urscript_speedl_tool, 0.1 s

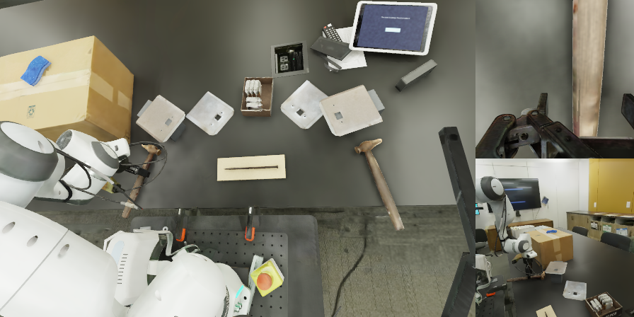R -580 920 244, 11 99 -3, -92 11 37, 77. Camera 954, -19 94 28, 98 20 0

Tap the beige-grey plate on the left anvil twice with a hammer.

speedl(in_tool([0.000, -0.003, 0.009, 0.00, 0.00, 0.00]), a=5)
rq_move(35)
